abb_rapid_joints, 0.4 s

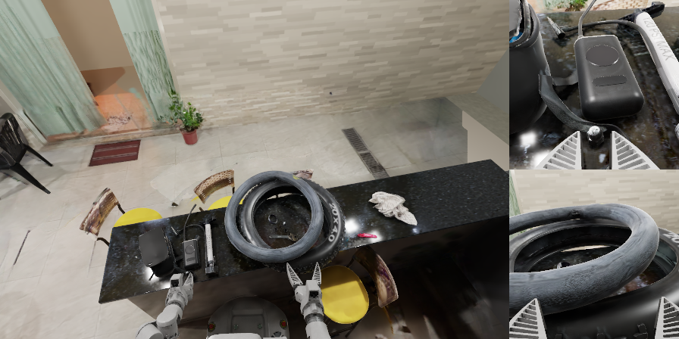R joints -143 5 9 -166 5 -23 7, 359 -264 156, 94 -1 -35, -1 -100 0, 119. L joints 122 38 -15 -156 -66 43 48, 367 277 33, 73 7 -68, 9 -100 0, 28. Camera -57 -53 1269, 67 -1 -75, -2 -100 -1
T_ROB_R: MoveAbsJ [-143.0,5.2,9.0,-165.6,5.1,-23.5,6.6], vmax, fine, tool0;
T_ROB_R: g_MoveTo 118.7;
T_ROB_L: MoveAbsJ [122.4,37.9,-14.7,-155.9,-66.0,42.9,48.5], vmax, fine, tool0;
T_ROB_L: g_MoveTo 27.7;

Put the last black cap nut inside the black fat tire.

T_ROB_L: MoveAbsJ [118.8,36.0,-12.7,-153.5,-63.8,44.9,46.9], vmax, fine, tool0;
T_ROB_L: g_MoveTo 28.9;
